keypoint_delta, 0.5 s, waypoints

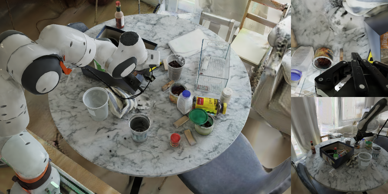R 10 1113 891, 19 96 22, -65 -4 76, 0. Camera 1266, 0 82 58, 100 0 0

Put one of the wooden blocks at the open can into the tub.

R524560508555483500513482548
